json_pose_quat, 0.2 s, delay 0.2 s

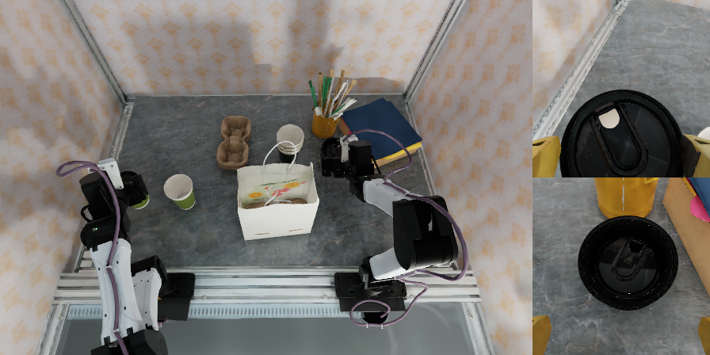R 385 -250 84, 74 10 -66, 14 -99 0, 92. L 236 388 207, 76 28 -58, 34 -94 1, 72. Camera -176 -15 970, 49 1 -87, 0 -100 -1
{"right": {"position": [0.385, -0.250, 0.084], "rotation": [0.029, -0.909, -0.062, -0.411], "gripper": 0.092}, "left": {"position": [0.236, 0.388, 0.207], "rotation": [0.077, -0.876, -0.157, -0.450], "gripper": 0.072}}

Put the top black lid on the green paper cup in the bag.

{"right": {"position": [0.410, -0.248, 0.069], "rotation": [0.019, -0.883, -0.063, -0.464], "gripper": 0.093}, "left": {"position": [0.220, 0.349, 0.252], "rotation": [0.050, -0.889, -0.128, -0.436], "gripper": 0.067}}
